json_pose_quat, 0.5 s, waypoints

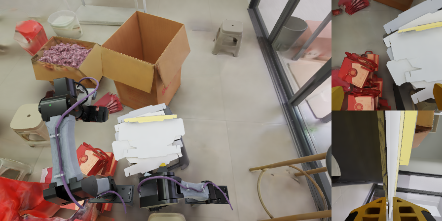R 140 -18 499, 99 2 -13, 13 6 99, 2. L 269 274 808, 45 -3 -89, -7 -100 0, 92. Camera -113 -43 1435, 54 1 -84, 1 -100 -1
{"right": {"position": [0.140, -0.018, 0.499], "rotation": [0.477, 0.511, 0.551, 0.456], "gripper": 0.002}, "left": {"position": [0.269, 0.274, 0.808], "rotation": [0.009, 0.973, -0.031, 0.230], "gripper": 0.092}}

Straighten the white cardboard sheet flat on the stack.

{"right": {"position": [0.162, -0.014, 0.497], "rotation": [0.473, 0.520, 0.550, 0.452], "gripper": 0.000}, "left": {"position": [0.270, 0.275, 0.808], "gripper": 0.093}}
